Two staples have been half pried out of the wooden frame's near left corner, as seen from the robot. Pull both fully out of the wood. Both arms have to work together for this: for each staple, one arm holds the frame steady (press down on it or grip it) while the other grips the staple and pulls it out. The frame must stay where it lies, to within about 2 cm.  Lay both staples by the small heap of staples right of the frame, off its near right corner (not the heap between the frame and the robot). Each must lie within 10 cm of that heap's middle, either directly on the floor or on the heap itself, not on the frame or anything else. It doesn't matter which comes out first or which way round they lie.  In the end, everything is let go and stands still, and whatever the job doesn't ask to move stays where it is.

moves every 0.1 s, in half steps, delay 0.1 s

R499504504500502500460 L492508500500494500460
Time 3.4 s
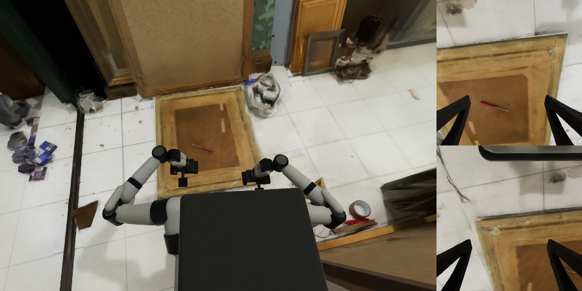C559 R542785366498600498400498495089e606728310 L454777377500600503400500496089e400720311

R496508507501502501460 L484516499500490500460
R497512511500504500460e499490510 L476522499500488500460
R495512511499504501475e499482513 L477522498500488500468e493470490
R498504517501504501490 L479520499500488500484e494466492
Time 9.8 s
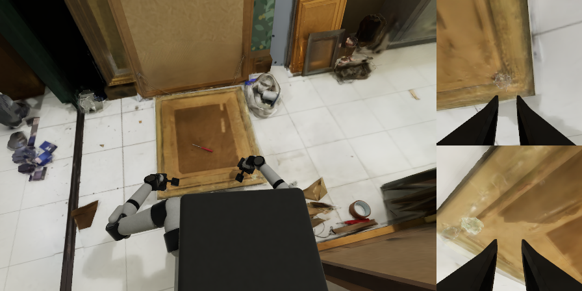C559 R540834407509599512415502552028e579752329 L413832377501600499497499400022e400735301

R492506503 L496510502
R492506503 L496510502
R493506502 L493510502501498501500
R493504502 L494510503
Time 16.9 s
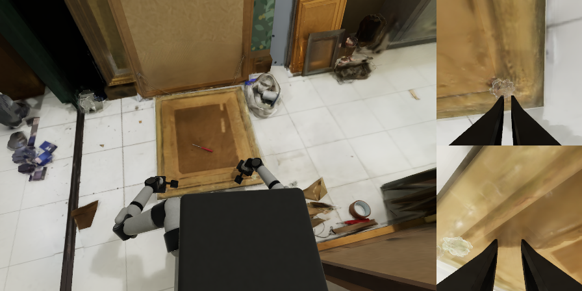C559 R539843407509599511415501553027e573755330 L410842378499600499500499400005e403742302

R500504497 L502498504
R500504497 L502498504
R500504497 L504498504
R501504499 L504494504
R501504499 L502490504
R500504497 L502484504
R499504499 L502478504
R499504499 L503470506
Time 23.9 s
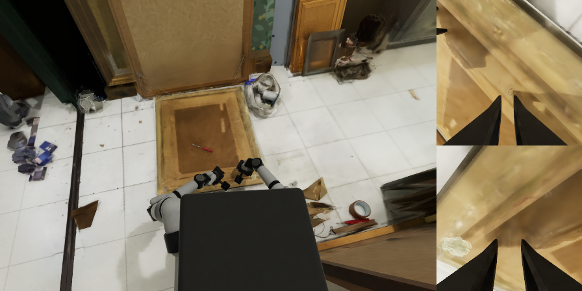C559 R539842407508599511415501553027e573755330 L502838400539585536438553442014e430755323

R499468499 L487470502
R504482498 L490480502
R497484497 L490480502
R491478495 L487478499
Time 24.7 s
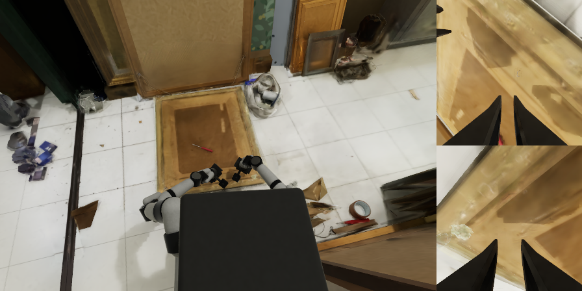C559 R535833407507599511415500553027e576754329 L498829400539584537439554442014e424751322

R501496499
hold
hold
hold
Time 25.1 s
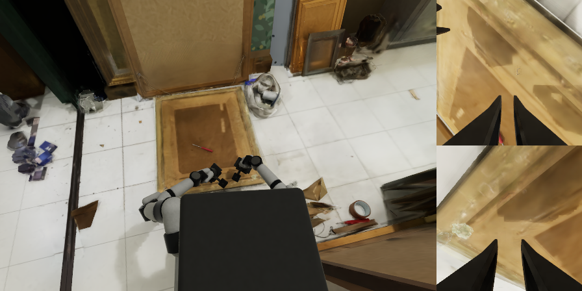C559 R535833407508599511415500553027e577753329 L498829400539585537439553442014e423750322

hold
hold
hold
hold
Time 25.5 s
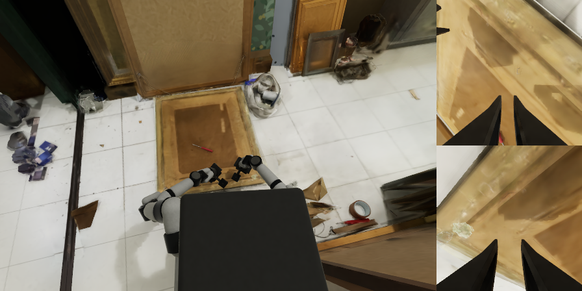C559 R535832407508599511415501553027e577753329 L498828400539585536439553442014e422749322

hold
L463514495494498506500e487492496
L367540480478490520500e460472484
L249560456461480535500e429446468
L303540472474482527500e447458474
L274522455469478529500e444446469
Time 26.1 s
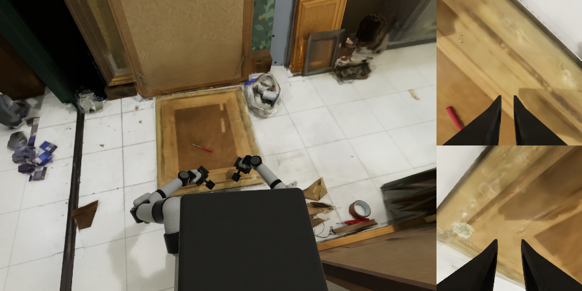C559 R535832407508599511415501553027e577753329 L468836395523594524438533429014e415743318

L258492426461476526500e440430462
L300490452474482525500e454444470
L319476460481482523500e466448475
L407476458483492509500e478464482
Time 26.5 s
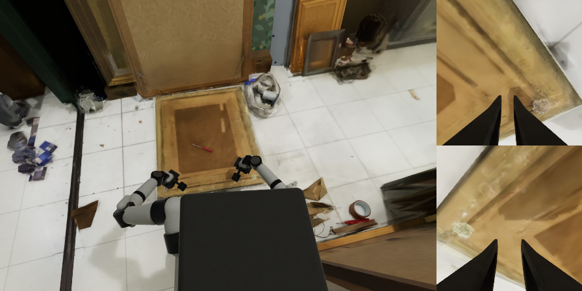C559 R535832407508599511415501553027e577753329 L426835384503600505447506416014e405732312

L433486472490494507500e486476486
L473494496
L506500503
L507502501
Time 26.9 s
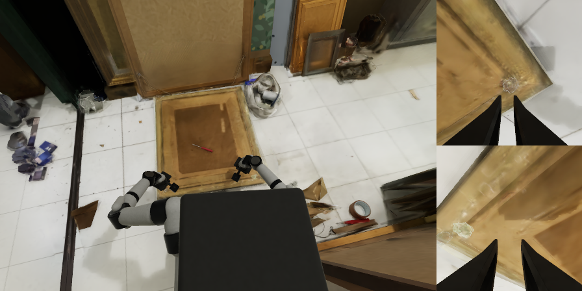C559 R535832407508599511415501553027e577753329 L415833379499600499450499413014e402728310

L506500500
L506500500
hold
hold
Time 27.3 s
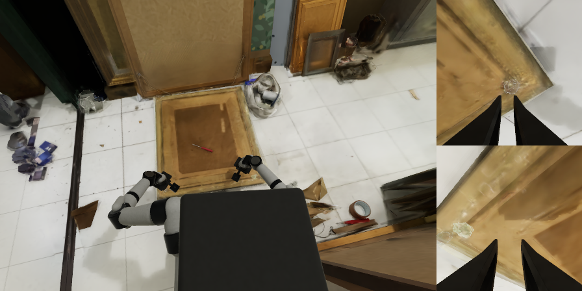C559 R535832407508599511415501553027e577753329 L416833379500600499450499414014e402728310

hold
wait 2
R484502499500504503500e494502503
R442508497496514507500e473506513
R389514491492522511500e448510525
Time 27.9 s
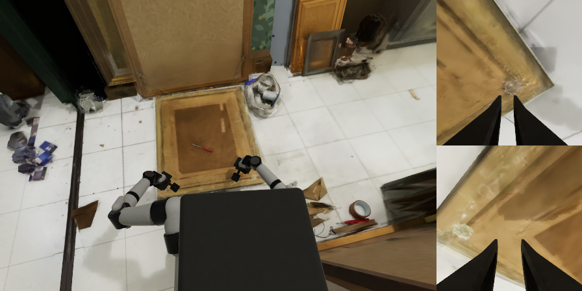C559 R533833406508599511417501556027e575753330 L416833380500600499449499414014e402728310

R348510485489526514500e426510534
R347502478488526513500e423506534
R377496481490522507500e433500530
R423496487494514503500e454498519
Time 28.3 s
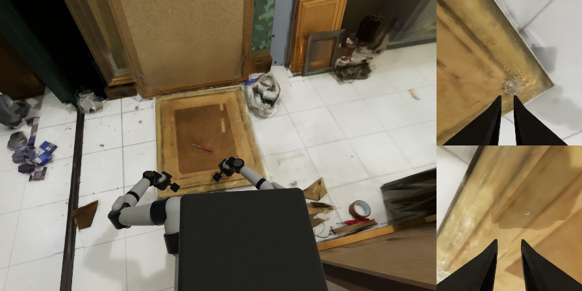C559 R507835402502600502429500570027e564755335 L416833380500600499449499414014e402728310

R467498496e479500508
R496500502
R510506501
R507504501
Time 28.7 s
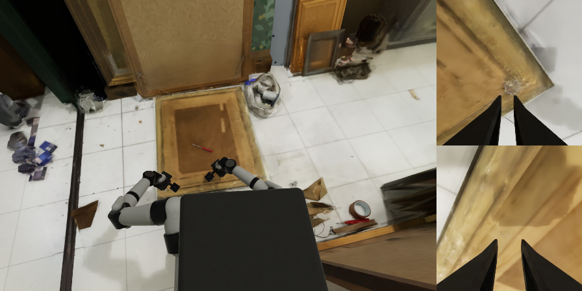C559 R499834400500600501431499572027e559755337 L416833380500600499449499414014e402728310

R507504501
R507504501
R507504501
R504502501
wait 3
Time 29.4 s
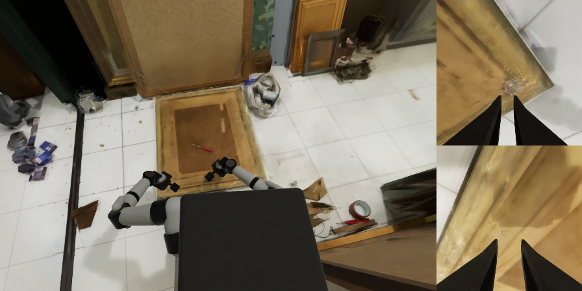C559 R499834401500600500431500573027e559755337 L416833380500600499449499414014e402728310

R500504500 L500504500
R500508500 L499508501
R499508501 L499512501
R496506502 L497514497
R493506502 L497516494
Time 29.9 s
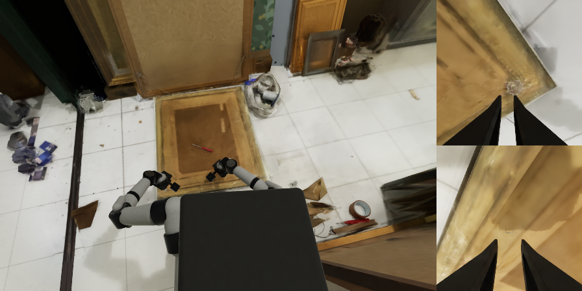C559 R501836401502600500432502574027e559755337 L417834380501600499450500414014e403729311

R490506502 L496512496
R487506499 L496512499
R486506497 L496512499
R489506497 L497514497
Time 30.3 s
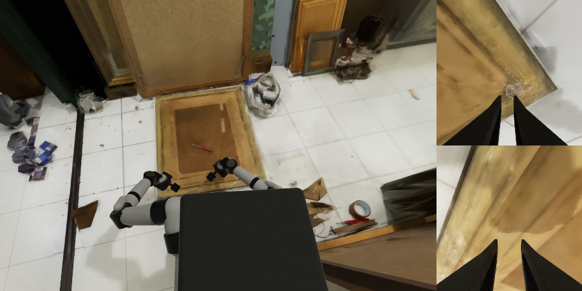C559 R502837401502600500433502574027e558755337 L417835380500600499450499414014e403730311

R489506497 L497514497
R487506499 L497514497
R487508499 L497514497
R486504497 L497510497
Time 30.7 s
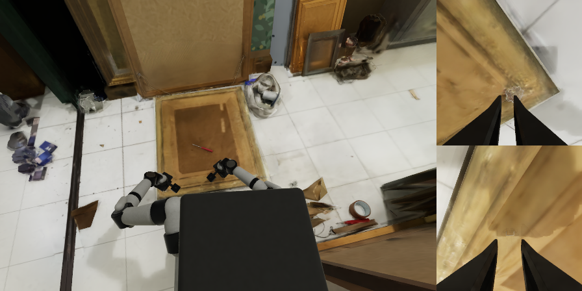C559 R502839401502600500433502574027e558755337 L417837380500600499450499414014e404732311

R489500497 L496506499
R487498499 L496504499
R487498499 L496504499
R487498499 L496504499
R487498499 L496504499
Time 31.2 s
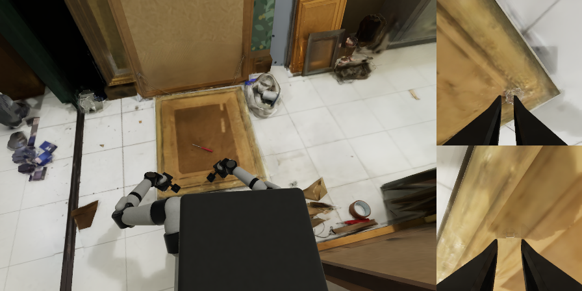C559 R502839401502600500433502574027e558755337 L417838380500600499450499414014e404732311

R490498499 L497504497
R494500497
hold
hold
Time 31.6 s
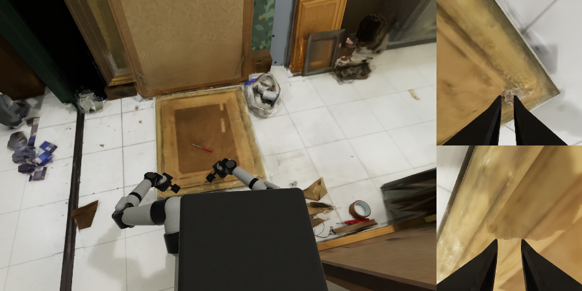C559 R501839401501600500432501574027e557755337 L416838380500600499449499414014e404732311

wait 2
R501502501500498500500
R506506503500496500500 L497502497
R507508504 L496502499
R511508505499498499500 L496502499
R507502504 L499502499
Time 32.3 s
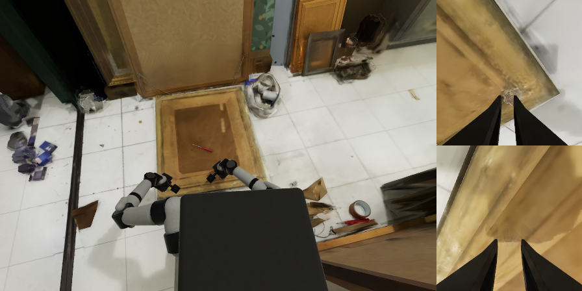C559 R501841401501600500430501572027e557756337 L416839379500600499450499414014e404732311

R503500503 L501504499
R502502504 L501506501
R502506504 L501506501
R504508504 L501504501
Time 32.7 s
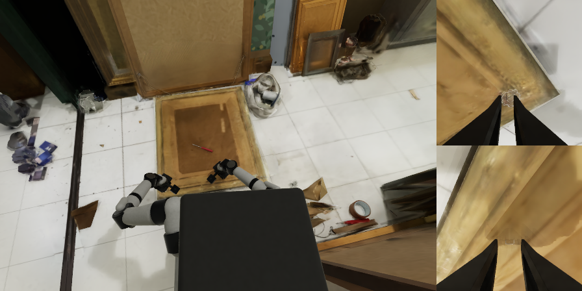C559 R501841400501600499430501571027e557756337 L415840379500600499450499414014e404733311

R504506504 L501502501
R503506503 L501504501
R503506503 L501506501
R503506503 L501508501
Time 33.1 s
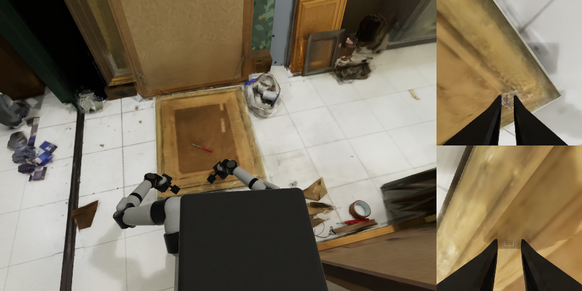C559 R501842401501600500430501571027e556756337 L416841379500600499449499414014e405734311

R503508503 L501510501
R503510503 L501510501
R501506501 L501506501
R503506500 L501504501
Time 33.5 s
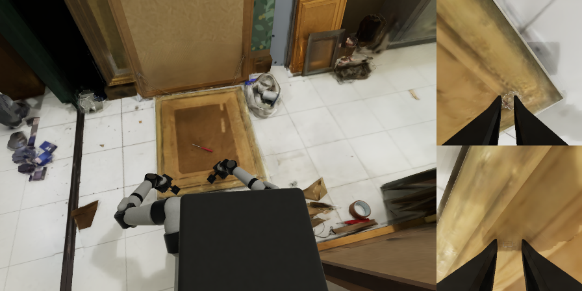C559 R501843401501600500429501571028e555756338 L416842379500600499449499414015e405735312

R503506500
R503506500
R503506500
R504506498
R504506498
R503506500
R503506500
R503506500
R504506498
R504506498
R503506500
R503506500
R503506500 L501500501
R503506500 L501494501
R504506498 L501496501
R504506498 L503496503
R503506500 L501496501
R503506500 L503496500
R504506498 L503496503
R503506500
R503506500
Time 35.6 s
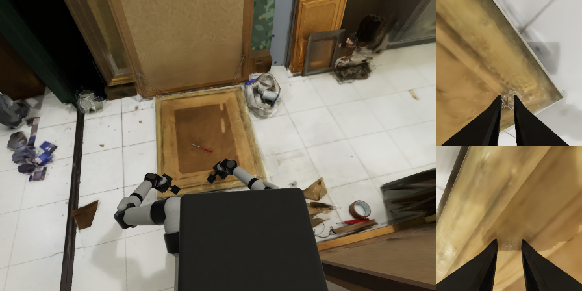C559 R501843401501600500429501571028e555756338 L416842379500600499449499414015e405735312

R503506500
R504506498
R503506500
R503506500
R504506498
R504506498
R503506500 L500500500500500500485
R503506500 L500500500500500500485
R503506500
R504506498
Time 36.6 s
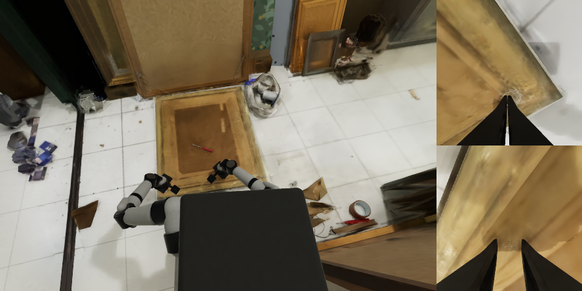C559 R501843401501600500429501571028e555756338 L415841379500600499449499414001e405734312

R504506498
R503506500
R503506500
R503506500
R503506500
R503506500
R503506500
R504506498
R504506498
R503506500
R503506500
R504506498
R503506500
R503506500
R503506500
R504506498 L501498499
R504506498
R503506500 L500496500
R503506500 L500496500
R504506498 L501494499
R504506498 L501494499
R503506500 L500492500
R503506500 L500492500
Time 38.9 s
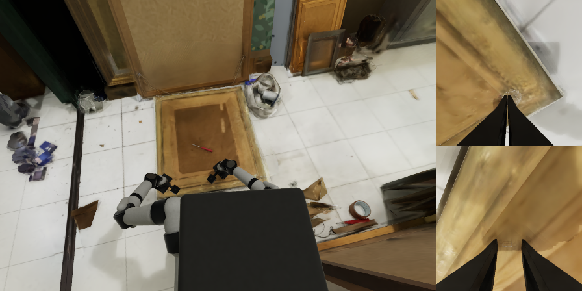C559 R501843401501600500429501571028e555756338 L415841379499600499450499414001e405734311

R504506498 L500492500
R503506500 L500490500
R503506500 L500490500
R503506500 L501488501
R503506500 L500488500
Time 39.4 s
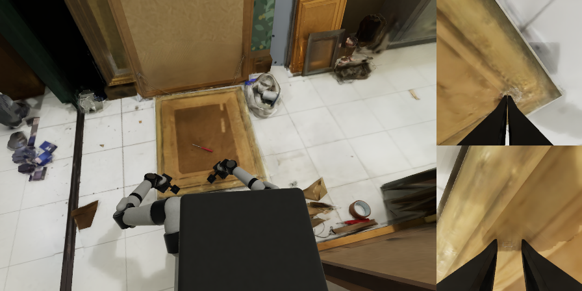C559 R501843401501600500429501571028e555756338 L416840380500600500449500414001e405734311

R504506498 L497488497
R504506498 L491486495
R503506500 L487482496
R503506500 L484478499
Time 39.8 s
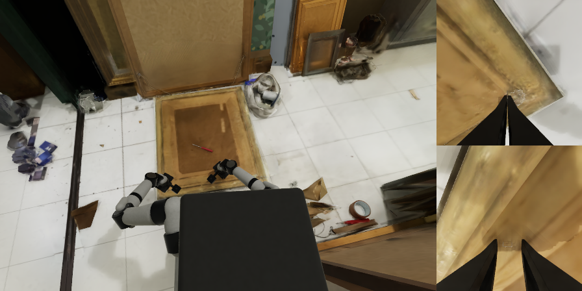C559 R501843401501600500429501571028e555756338 L418838380501600500449501414001e404732311

R504506498 L486476497
R504506498 L487474496
R503506500 L487472496
R503506500 L486468497
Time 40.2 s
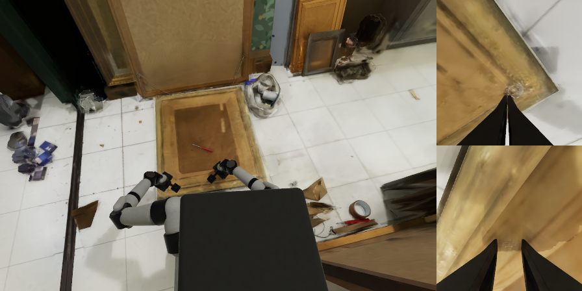C559 R501843401501600500429501571028e555756338 L418834380501600500449501414001e403729310

R503506500 L484462499
R504506498 L486474497
R503506500 L486488497
R503506500 L489498495
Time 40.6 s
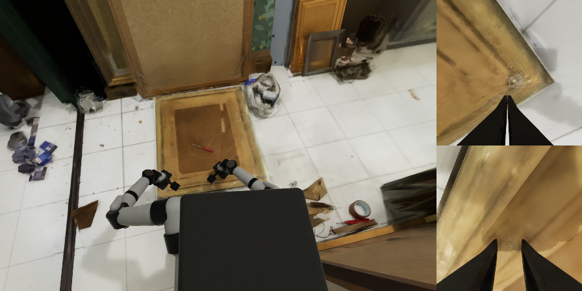C559 R501843401501600500429501571028e555756338 L417829380501600500449501414001e401726309

R503506500 L490498493
R503506500 L490498493
R504506498 L493498496
R504506498 L496498499
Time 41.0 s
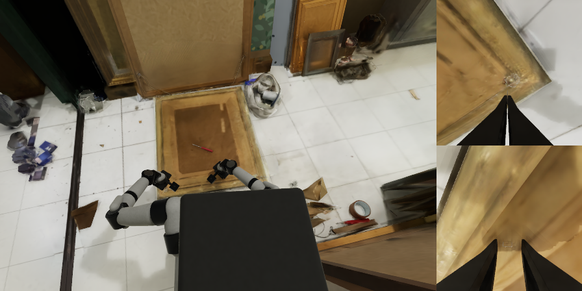C559 R501843401501600500429501571028e555756338 L416829380500600500449500414001e401726309

R503506500
R503506500
R503506500
R504508498
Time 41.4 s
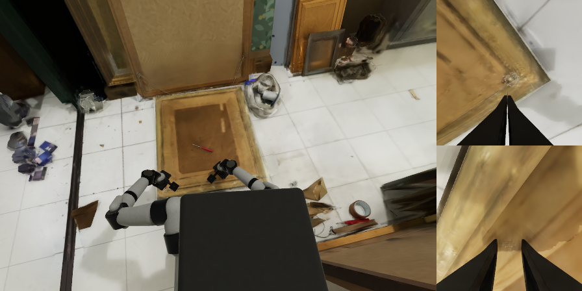C559 R501843401501600500429501571028e555756338 L416829380500600500449500414001e401725309

R503506500
R503506500
R503506500500502500495
R503506500500502500495
R504506498500502500495
R504506496499502499495
R506506497499502499495
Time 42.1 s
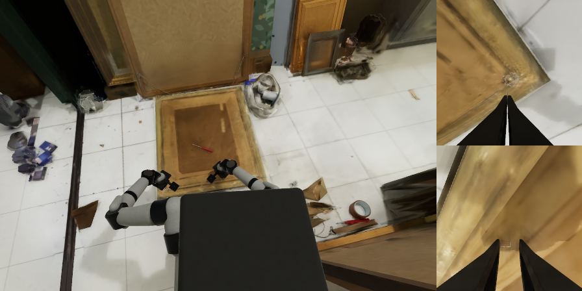C559 R501843402500600500429500571022e555756338 L416829380500600500449500414001e401725309

R506506497500502500495
R506506497500502500495
R503504497500502500495
R504506493499502499495
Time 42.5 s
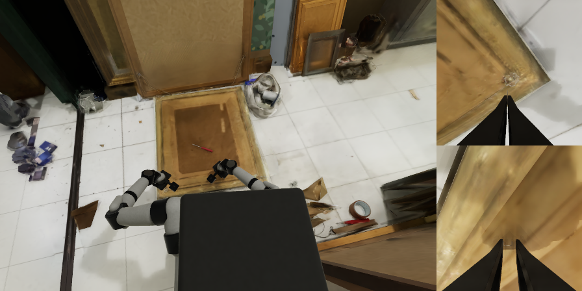C559 R501842402500600501429500571015e555756338 L416829380500600500449500414001e401725309

R506504494499502499495
R506504494499502499495
R506504494499502499495
R506504494499502499495
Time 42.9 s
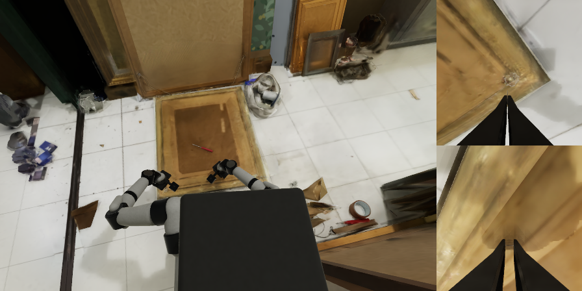C559 R501843402500600501429499571010e555756337 L416829380500600500449500414001e401725309

R506504494499502499495
R504496496499502499508
R503486497
R506476500
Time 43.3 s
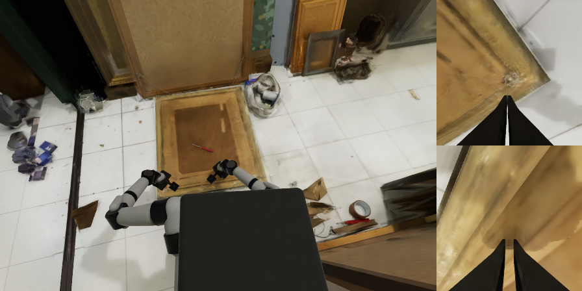C559 R501842401500600500430500571010e556756337 L416829380500600500449500414001e401725309

R506468503
R511468503
R511466505
R510474507
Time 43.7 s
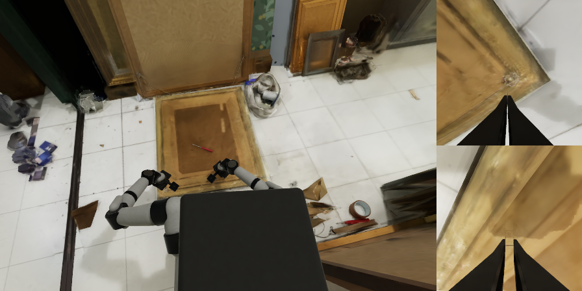C559 R502837400500600499430500571010e560755337 L416829380500600500449500414001e401725309

R511478505
R517476502
R521470504
R523468505
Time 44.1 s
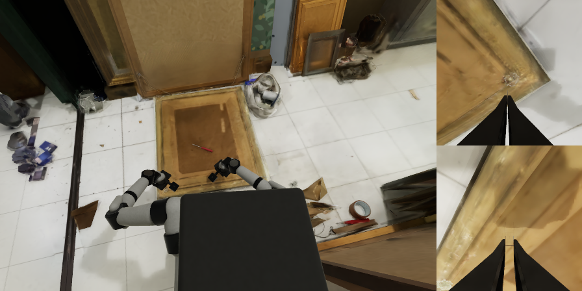C559 R504833400500600499430500571010e563754336 L416829380500600500449500414001e401725309

R516478504
R517480505
R521478501e523476505
R527474504e527472506
